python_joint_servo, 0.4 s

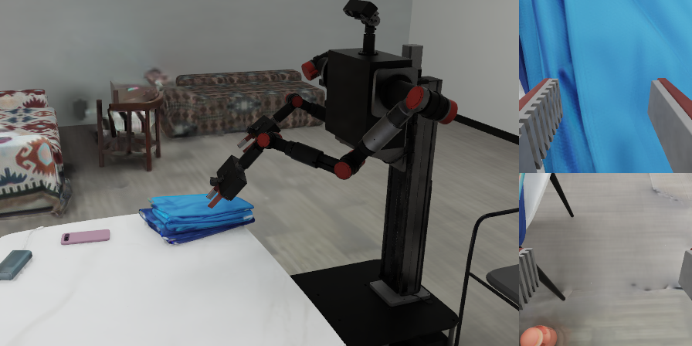R joints 67 -78 -65 -136 29 64 -8, 318 -411 172, 80 -2 -61, -2 -100 1, 70. L joints -114 -123 133 -61 21 65 -48, 557 -49 114, 56 -30 -77, -17 -95 25, 42. Camera 1029 1741 888, -32 -88 -34, -94 34 0
right.servo_j([1.161, -1.367, -1.131, -2.371, 0.507, 1.124, -0.145])
right.gripper.move(0.070)
left.servo_j([-1.990, -2.147, 2.321, -1.072, 0.360, 1.131, -0.835])
left.gripper.move(0.042)

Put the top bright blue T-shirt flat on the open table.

left.servo_j([-1.988, -2.147, 2.326, -1.061, 0.364, 1.117, -0.838])
left.gripper.move(0.041)
